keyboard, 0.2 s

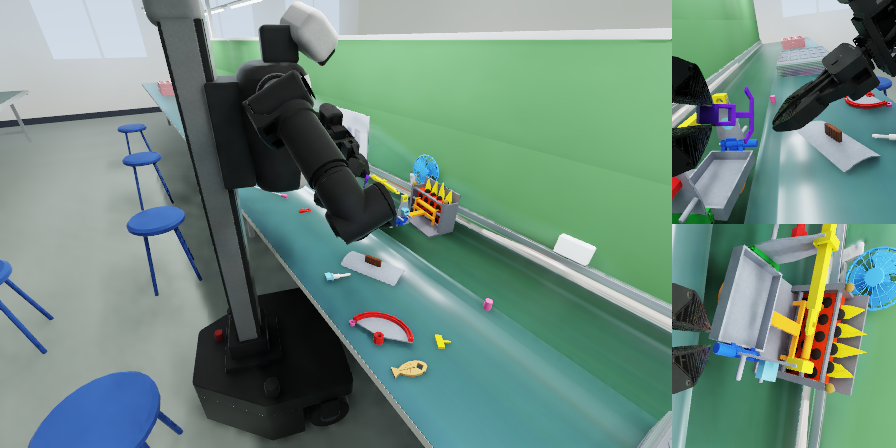R 153 527 947, 71 54 45, 59 -10 -80, 10. L 116 438 1101, 44 41 -80, -11 91 41, 16. Camera 647, 0 51 86, 100 0 0

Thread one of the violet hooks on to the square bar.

L> d7 r22 s30 i4 e9 l11 x16
